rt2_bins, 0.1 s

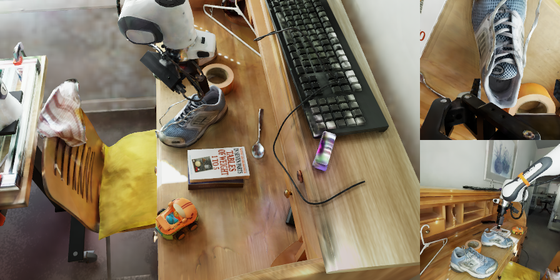R 624 -72 307, 12 7 -99, -55 84 -1, 88. Camera 582 -834 1171, 7 55 -83, 99 -12 0

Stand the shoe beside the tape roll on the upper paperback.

0 128 129 128 128 129 129 0
